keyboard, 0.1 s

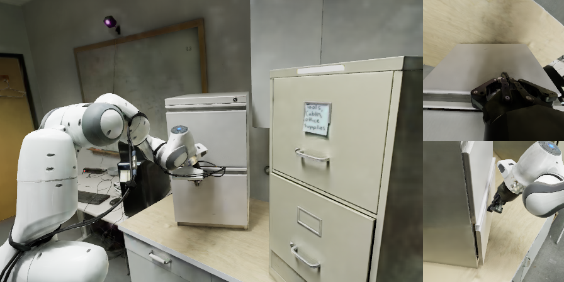R -95 468 1101, 12 87 48, -98 2 20, 0. Camera 739, -1 23 97, 100 5 0

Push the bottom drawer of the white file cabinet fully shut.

> w3 x1
